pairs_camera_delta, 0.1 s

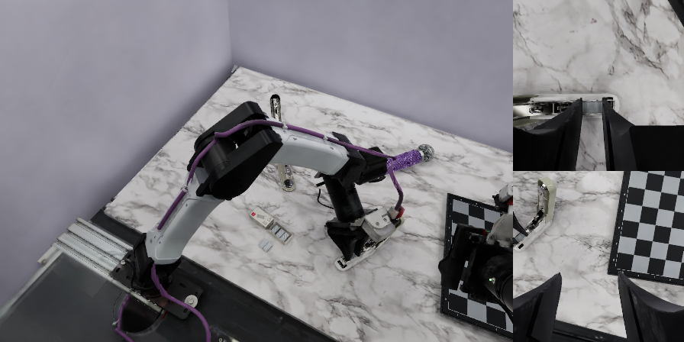R 346 160 546, 16 -15 97, 98 16 -14, 59. L 214 181 722, 34 94 3, -86 32 -40, 21. Camera 726, -1 -61 -79

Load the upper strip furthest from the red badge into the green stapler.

R: rotation rx=+0.1 ry=+0.0 rz=+0.0 grip=+1 | L: position x=+0 y=+0 z=+0 grip=+13
